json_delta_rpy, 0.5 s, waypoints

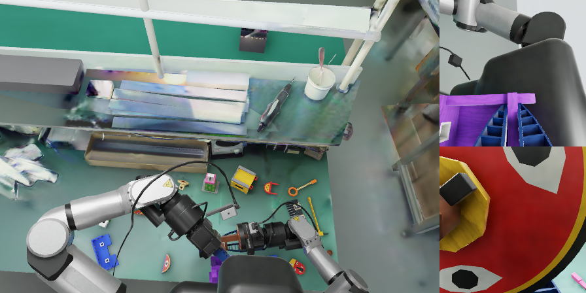R 244 34 203, -20 98 1, 96 20 -20, 20. L 134 3 522, -60 -75 -27, -36 -5 93, 12. Camera 57 56 1356, 45 1 -89, 6 -100 2

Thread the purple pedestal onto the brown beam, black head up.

{"right": {"position": {"x": 0.1, "y": 0.1, "z": -0.3}, "rotation": {"roll": 0.0, "pitch": 0.0, "yaw": 0.1}, "grip": 0.06}, "left": {"position": {"x": -2.5, "y": -0.4, "z": 11.1}, "rotation": {"roll": 0.6, "pitch": -0.9, "yaw": 0.9}, "grip": 0.00}}
